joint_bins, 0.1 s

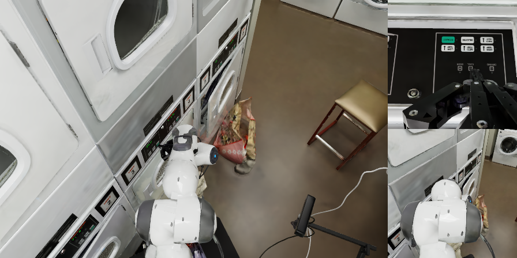R joints -68 2 39 -138 84 134 -131, 546 -152 1037, 70 45 -56, -54 84 -1, 0. Camera -129 -7 2260, 48 -23 -84, -43 -90 0

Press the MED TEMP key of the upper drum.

129 133 128 129 129 132 125 0
